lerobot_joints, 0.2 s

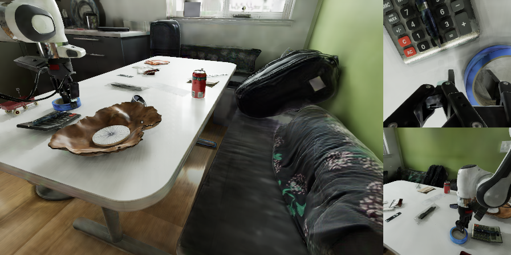R joints 21 30 7 -125 -9 156 25, 472 267 26, -3 -1 -100, -16 99 0, 44. Camera 267 -510 327, 66 55 -51, 65 -76 4
{"j1.pos": 21.4, "j2.pos": 30.4, "j3.pos": 7.1, "j4.pos": -125.4, "j5.pos": -8.6, "j6.pos": 156.1, "j7.pos": 25.4, "grip.pos": 49}

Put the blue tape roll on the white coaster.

{"j1.pos": 22.0, "j2.pos": 31.6, "j3.pos": 6.5, "j4.pos": -125.0, "j5.pos": -9.3, "j6.pos": 158.4, "j7.pos": 25.6, "grip.pos": 45}
